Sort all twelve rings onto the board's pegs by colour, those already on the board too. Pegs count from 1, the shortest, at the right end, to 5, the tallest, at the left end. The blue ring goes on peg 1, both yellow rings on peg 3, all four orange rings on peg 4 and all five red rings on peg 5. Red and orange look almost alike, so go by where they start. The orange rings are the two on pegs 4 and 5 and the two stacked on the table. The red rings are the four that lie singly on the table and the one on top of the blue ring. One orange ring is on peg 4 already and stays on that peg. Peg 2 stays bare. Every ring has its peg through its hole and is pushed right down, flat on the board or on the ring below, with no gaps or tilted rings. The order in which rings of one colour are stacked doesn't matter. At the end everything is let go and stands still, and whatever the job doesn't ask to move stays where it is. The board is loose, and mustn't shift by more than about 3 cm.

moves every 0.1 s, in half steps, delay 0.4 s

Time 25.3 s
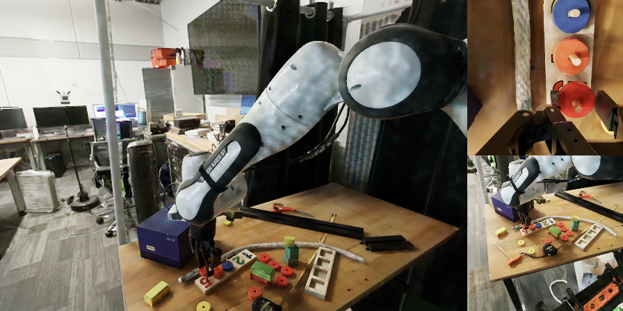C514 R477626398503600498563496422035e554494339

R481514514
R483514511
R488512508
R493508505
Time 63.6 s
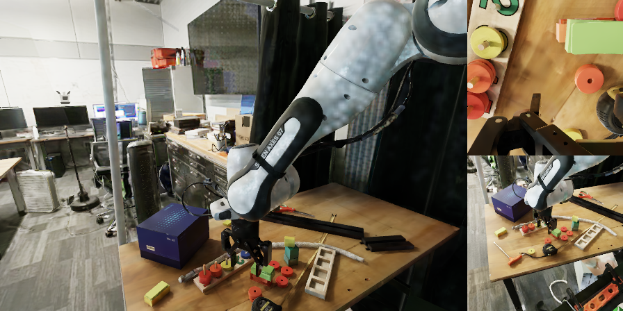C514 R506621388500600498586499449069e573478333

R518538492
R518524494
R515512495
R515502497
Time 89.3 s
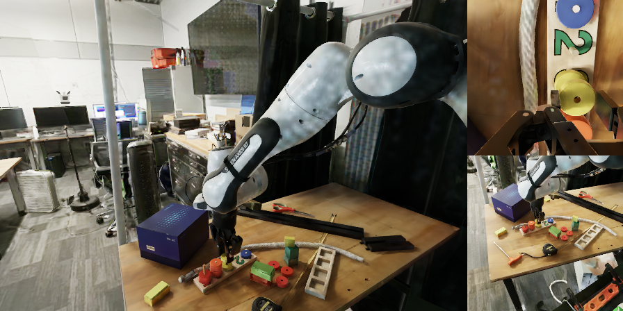C514 R490624412500600500562500422035e562492345

R502496498
R502502498
R502508500
R500514502
R500514502
R500514502
R500514502
R500514502
R500512502
R497510503
R495506505
R495502505
R494500507
R495498505
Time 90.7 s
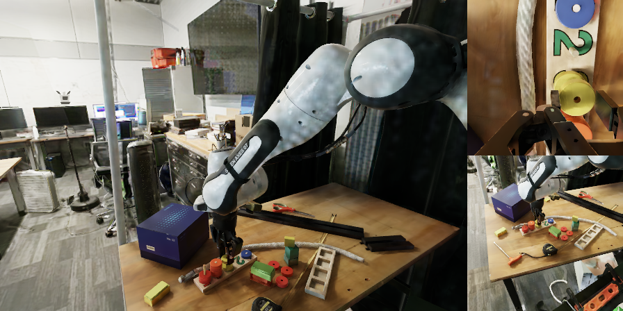C514 R490626411501600499562499422035e561492346

R495498505
R497500503
hold
hold
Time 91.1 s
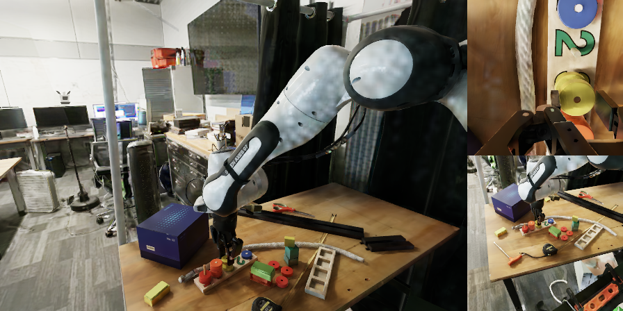C514 R490626411501600499562499422035e561493346

hold
hold
hold
hold
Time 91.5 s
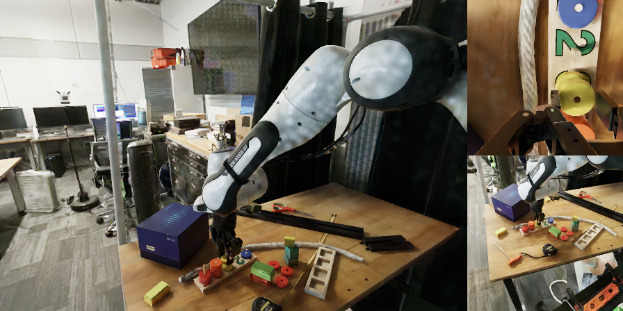C514 R490626412500600500562499422035e561493346

R500512500498500498490
R500526500497500497490
R500526500
R500520500
R500508500
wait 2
R503500497
R503500497
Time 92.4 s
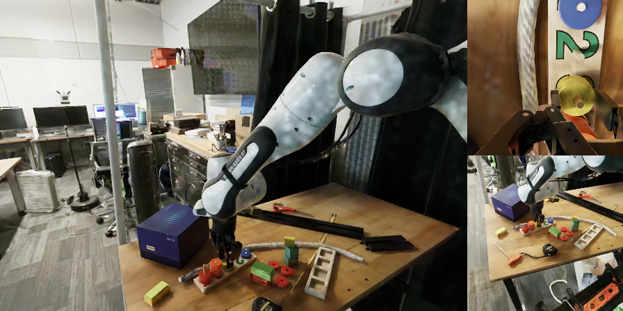C514 R490629412501600499562498422035e560495347

R503500497
R503500497
R503500497
R503500497
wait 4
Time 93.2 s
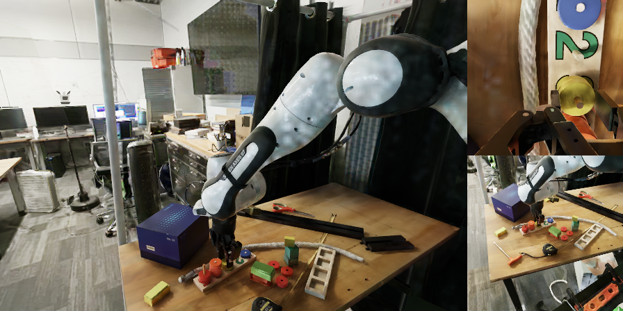C514 R490629412501600499562498422035e560495347

R500500498500500500517
R500502498500500500517
R500500498500500500522
R500500500500500500514
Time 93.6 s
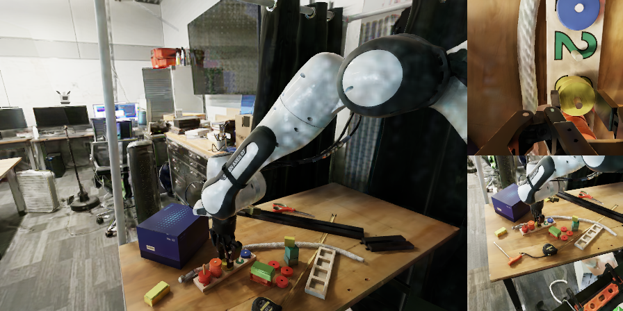C514 R490629412502600498562498422035e560495347

R500478502500500500510
R500460502
R506422499500506502500
R515390495501512506500
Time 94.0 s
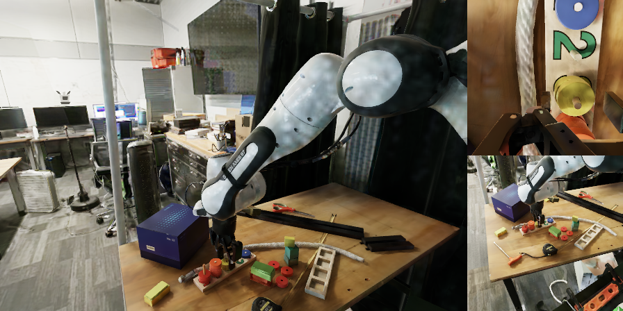C514 R490630412502600498562497422058e560495347

R551380480500520510500
R589384464498526512500
R615416449498528512491
R625442443498526510491
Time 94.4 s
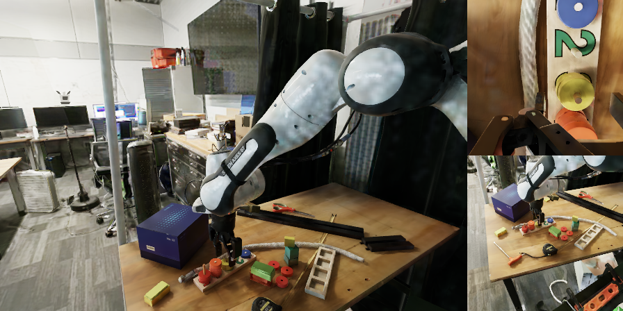C514 R489624413501600497561498421062e562492346

R616462443500524510493
R610480444500522510500
R607488447502520511500
R605492451502520511500
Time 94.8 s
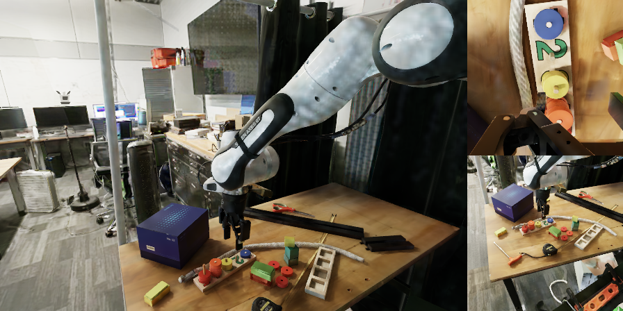C514 R498612411495600495552498415056e570484341

R604498453504520511500
R604502455504522511500
R601506458504520511500
R585524465502520509500
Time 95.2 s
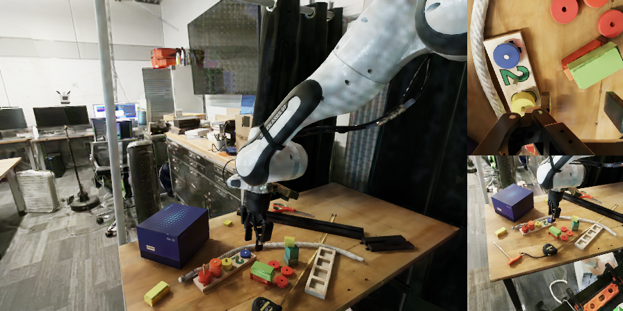C514 R513610405491599493542497409052e579476335

R571540472503518507500
R540558486505512505500
R515568497505506503500
R501558504506504501500
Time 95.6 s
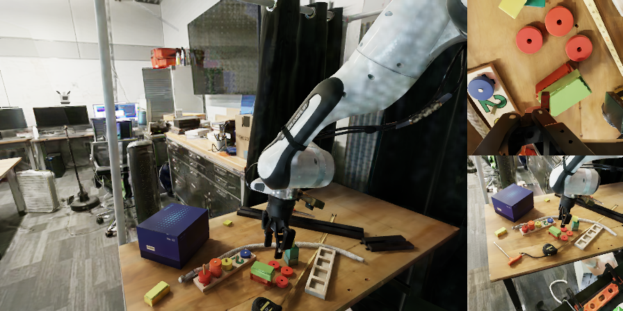C514 R526613400485599492533497406052e585472331

R494558509
R493552515
R492542519
R496538520
